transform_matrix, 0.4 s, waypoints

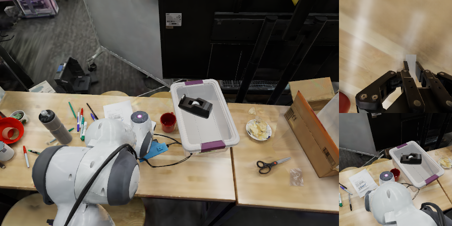R 435 -43 20, -1 0 -100, -50 87 0, 19. Camera -24 -193 1049, 57 4 -82, 7 -100 0
matrix: -0.868 -0.496 -0.007 0.435 -0.496 0.868 -0.001 -0.043 0.007 0.002 -1.000 0.020; gripper: 0.019

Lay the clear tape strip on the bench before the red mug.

matrix: -0.866 -0.500 -0.001 0.434 -0.500 0.866 0.001 -0.044 0.000 0.001 -1.000 0.019; gripper: 0.000
